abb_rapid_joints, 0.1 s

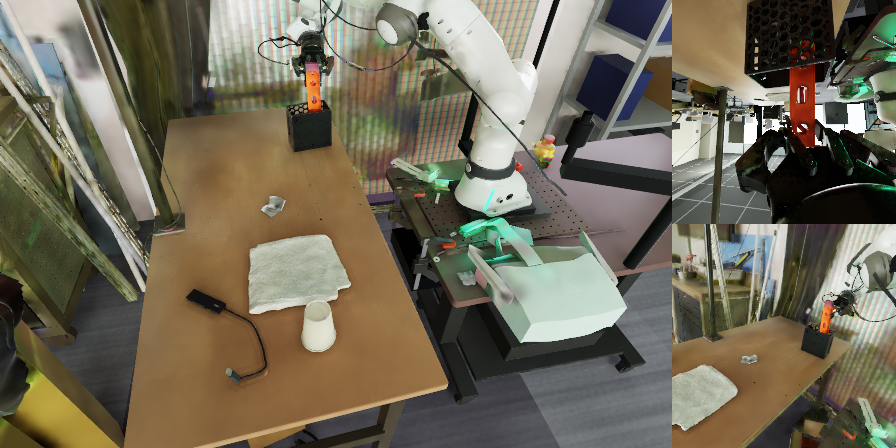R joints -36 50 -34 -67 59 53 -145, 450 -353 218, 12 89 -43, -99 14 0, 42. Camera 599 866 764, -13 -72 -69, -98 18 0
MoveAbsJ [-36.2,50.2,-34.0,-67.5,59.3,52.8,-145.3], vmax, fine, tool0;
g_MoveTo 41.7;

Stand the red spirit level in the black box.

MoveAbsJ [-35.0,50.6,-34.4,-69.2,57.3,55.0,-148.1], vmax, fine, tool0;
g_MoveTo 1.6;
